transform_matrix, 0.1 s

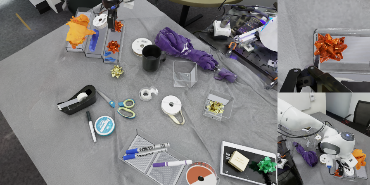R 492 -583 58, -1 0 -100, 72 69 -1, 87. Camera 902 52 777, -31 -34 -89, -74 67 0
matrix: -0.695 0.719 -0.006 0.492 0.719 0.695 -0.002 -0.583 0.002 -0.006 -1.000 0.058; gripper: 0.087

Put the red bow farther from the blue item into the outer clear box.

matrix: -0.696 0.718 -0.007 0.491 0.718 0.696 -0.001 -0.582 0.004 -0.005 -1.000 0.053
